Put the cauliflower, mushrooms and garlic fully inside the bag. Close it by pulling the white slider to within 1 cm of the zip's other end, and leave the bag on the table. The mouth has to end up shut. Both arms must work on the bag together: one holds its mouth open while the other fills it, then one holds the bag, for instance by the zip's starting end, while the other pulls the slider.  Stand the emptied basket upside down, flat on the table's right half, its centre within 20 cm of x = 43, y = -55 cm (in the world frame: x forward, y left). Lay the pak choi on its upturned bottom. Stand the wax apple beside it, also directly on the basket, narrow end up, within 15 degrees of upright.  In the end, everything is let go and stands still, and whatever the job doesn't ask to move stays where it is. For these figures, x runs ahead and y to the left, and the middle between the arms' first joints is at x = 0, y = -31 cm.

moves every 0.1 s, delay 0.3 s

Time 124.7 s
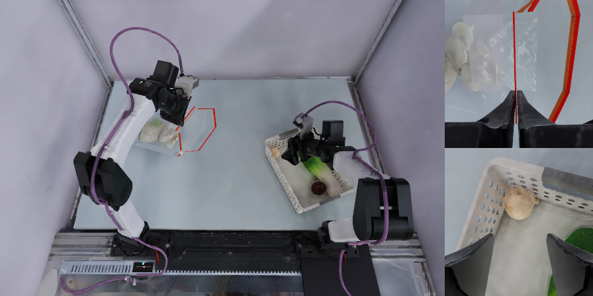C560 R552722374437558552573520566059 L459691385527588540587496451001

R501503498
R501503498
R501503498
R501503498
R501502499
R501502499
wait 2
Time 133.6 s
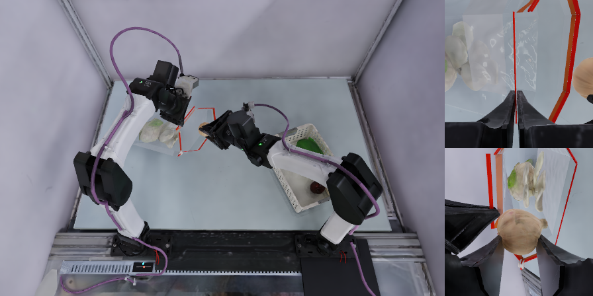C560 R478692378441543569541589479034 L459691385527588540587496451001

R499495509503506503490
R499497508502505502490
R499500506501504501490
R499502503
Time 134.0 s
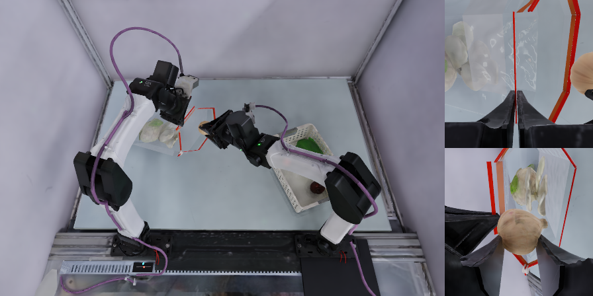C560 R478691379443540571537590479034 L459691385527588540587496451001

R500503501
R500503500
hold
hold
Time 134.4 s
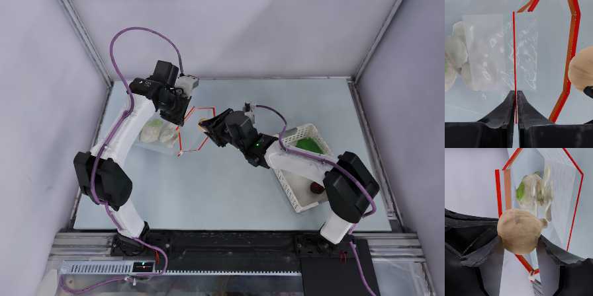C560 R478690381445539574535591479034 L459691385527588540587496451001

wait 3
R493509502499499498490 L500501499
R487518505499499497490
R485527505497499495490 L501502499
R487532503497500494490 L502503499
R495531500496500492490 L504507497
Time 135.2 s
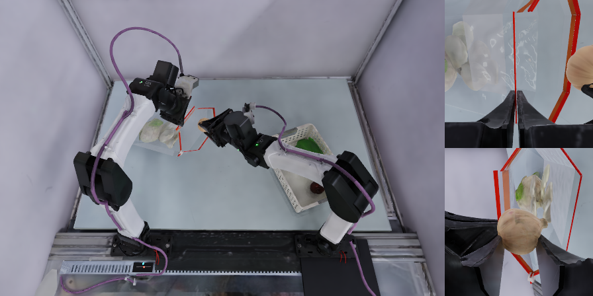C560 R476693382446540573537590478034 L459691385527587541587496451001

R502529499496501491490 L506511496
R508530497495501488490 L511517493
R512535495493501485490 L516522491
R510538495494500486490 L517524490
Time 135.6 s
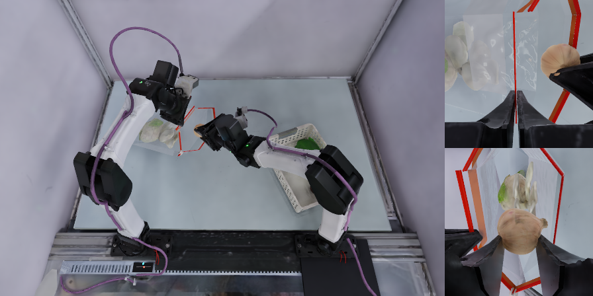C560 R473703382448547571542587474034 L459691385527587541587497451001

R508538495495499488490 L516521492
R506534496496499490490 L513517494
R505525496497499492490 L508512497
R505521496498499494490 L507511496
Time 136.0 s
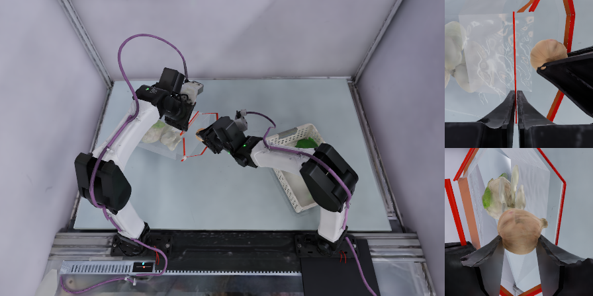C560 R475710382452553570548582470034 L463696382527588540587497450001

R504519497499499495490 L507511496
R503521497499499495490 L508512495
R503522497499499495490 L508512495
R504523497499499495490 L509511494
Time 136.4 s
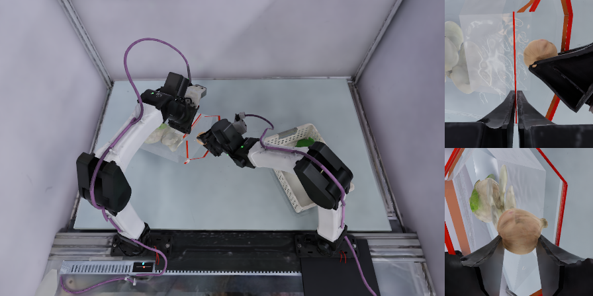C560 R474714382453556569550581469034 L464698382526587541587498451001

R504523496499499495490 L509511494
R504523496499499495490 L509510494
R505522495499499494490 L508509494
R507521494498500494490 L507508494
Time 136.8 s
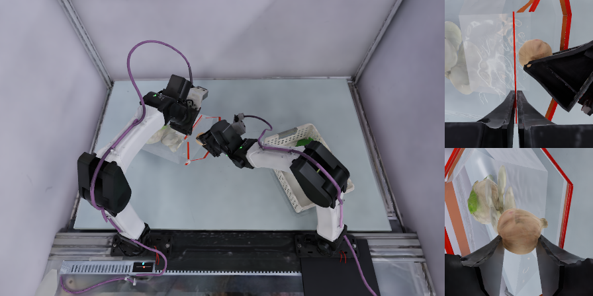C560 R473716383453555569549581469034 L465700382525587542587499451001

R508519493498500494490 L507507494498500497499
R508519493498500494490 L507507494498500497499
R508519493498499494490 L507507495498500497499
R509519493498499494490 L506506495498500498499
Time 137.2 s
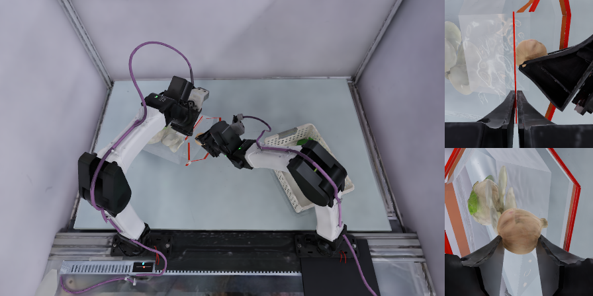C560 R473717383452554569549582470034 L466700381524587542587500451001

R509519494498499494490 L506505496498500498499
R508516495498500494490 L504503497
R505510497498500496490 L502502497
R503506497499500497490 L501501498
